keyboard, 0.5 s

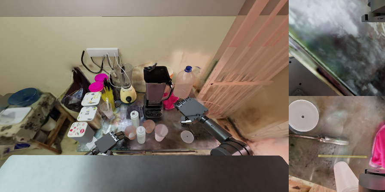R 248 533 307, 21 97 8, -6 9 -99, 95, tips -60 -41 149, -88 -148 147, -64 -168 144, -6 -90 64. L -199 788 195, 16 97 -20, 32 14 94, 116, tips -60 53 145, -88 181 129, -69 211 123, -11 105 32. Base. Head 0 49. Camera 818, 0 75 66, 100 0 0

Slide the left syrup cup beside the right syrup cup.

R> z2 L> d10 w2 q3 z2
